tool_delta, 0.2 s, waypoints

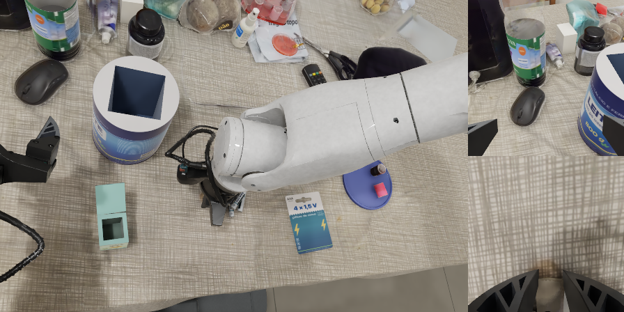R 185 687 171, 0 100 0, 5 0 100, 19. L -124 484 199, 14 59 80, 99 0 -17, 90. Camera 704, 30 89 33, 95 -32 0

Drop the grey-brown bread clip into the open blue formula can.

R501499464500500500490
